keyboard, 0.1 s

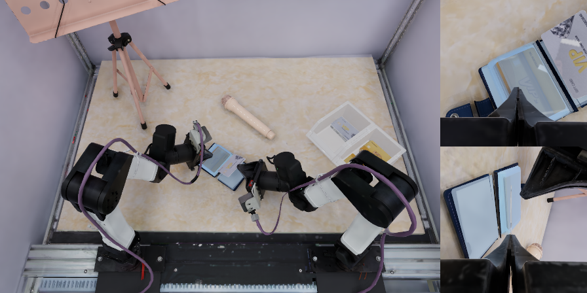R 33 906 421, -88 40 28, -31 -90 30, 1. L -67 924 485, 82 42 40, 44 -1 -90, 0. Camera 962, -3 87 48, 100 3 0

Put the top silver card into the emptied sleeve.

R> a2 f2 w1 x1
